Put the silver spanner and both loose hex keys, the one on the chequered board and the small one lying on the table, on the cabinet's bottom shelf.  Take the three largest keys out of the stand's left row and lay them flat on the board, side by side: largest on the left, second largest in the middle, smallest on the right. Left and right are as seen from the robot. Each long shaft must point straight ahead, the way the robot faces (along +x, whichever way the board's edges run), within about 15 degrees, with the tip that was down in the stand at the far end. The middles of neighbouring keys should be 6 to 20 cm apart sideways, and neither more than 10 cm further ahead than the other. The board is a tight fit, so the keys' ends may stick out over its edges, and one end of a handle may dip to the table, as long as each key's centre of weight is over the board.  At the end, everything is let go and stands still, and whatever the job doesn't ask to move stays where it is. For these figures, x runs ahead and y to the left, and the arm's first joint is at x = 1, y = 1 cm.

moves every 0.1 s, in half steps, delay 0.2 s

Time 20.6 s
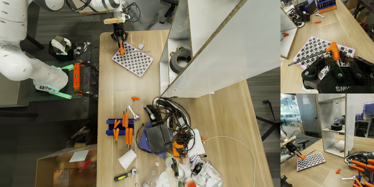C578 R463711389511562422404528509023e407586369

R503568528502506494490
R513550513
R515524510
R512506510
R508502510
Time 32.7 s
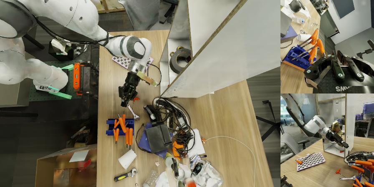C578 R479658265470522407445417497015e412562326

R463556450528466508523
R465542447518480505515
R470532443512488503507
R476526449509494501500
R482524455507496500500
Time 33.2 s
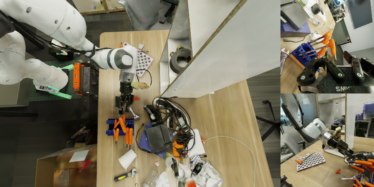C578 R477671254490535407453416473051e407557320

R484516473506498499500
R489512488
R489510498
R492510502
R492508502
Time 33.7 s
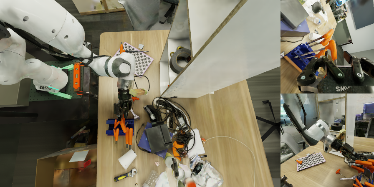C578 R476672248490537407454416472051e406557317

R492508502
R490506501
R493502500
R494498501
R498496503
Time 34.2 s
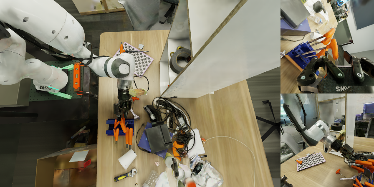C578 R475674248491538408454416470051e406556317

R500494504
R501494503
hold
hold
hold
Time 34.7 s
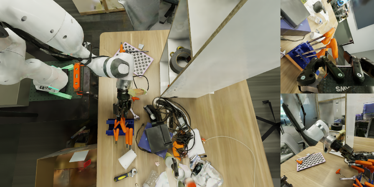C578 R475673248491538408454417470051e406556317

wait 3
R500506493499500502490
R501508484501502503490
R501512477501502503493
R503516473
R504520472501504503500
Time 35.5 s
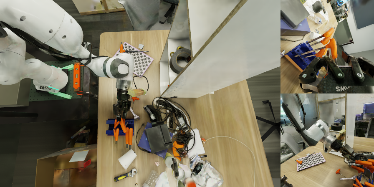C578 R475673247491538408453417470040e406556317

R505524470
R508522477
R512518482
R515514488501502503460
R515512491501500503460
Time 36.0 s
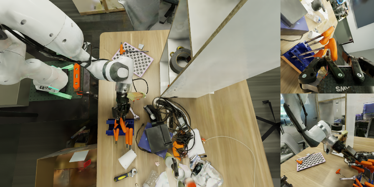C578 R473675244489538408453417471042e406557316

R514510493501500503461
R509508494501500503470
R506508499501500503478
R502508504501500503479
R500508504502500501479
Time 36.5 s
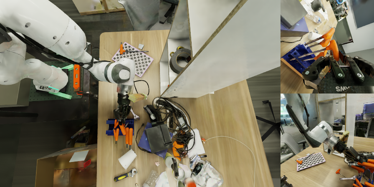C578 R475675242489538408453416471021e408558316

R498508506502500501479
R498508506
R498508506
R498508506
R498508506
R498508506
R498508506
R498508506
R502494511495500504490
R505480518488500507490
R510452528481500511490
R515428536472500513490
R517398544467500514490
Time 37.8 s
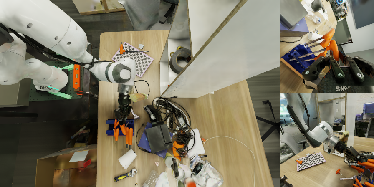C578 R476675242489536408455415472021e409558316

R518376550465502513490
R515388576473504502490
R509404601482508488490
R497458634497512467490
R487500656511514450490
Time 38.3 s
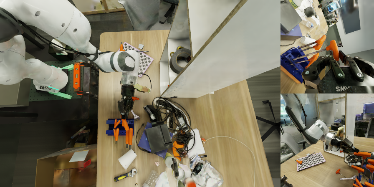C578 R481662253489520403461409486021e409559322

R478530664520518439490
R471542662524522437490
R474550659528524435490
R477554657529528433490
R480554656528530435490
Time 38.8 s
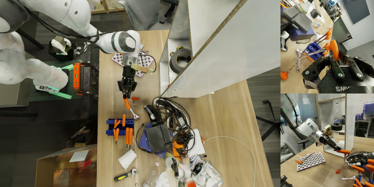C578 R481670281490535407435426480021e408559329

R482556657528532435490
R484558658527534436490
R484560661526536438490
R484560661523538439490
R486558662520540439490
